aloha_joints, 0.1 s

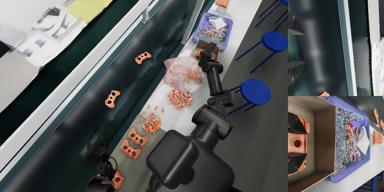R joints 11 -41 -47 -70 -58 30 -35, 246 -907 40, 18 -79 -58, -97 -22 0, 43. L joints 19 48 1 -144 68 43 44, 429 212 104, 81 -9 -58, -11 -99 0, 59. Camera 164 23 1018, 22 -26 -94, -75 -66 0
[0.337, 0.832, 0.009, -2.507, 1.190, 0.748, 0.765, 0.54, 0.197, -0.723, -0.825, -1.230, -1.010, 0.518, -0.612, 0.40]

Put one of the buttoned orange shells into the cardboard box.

[0.337, 0.832, 0.009, -2.507, 1.190, 0.748, 0.765, 0.55, 0.188, -0.721, -0.813, -1.215, -1.003, 0.506, -0.606, 0.55]
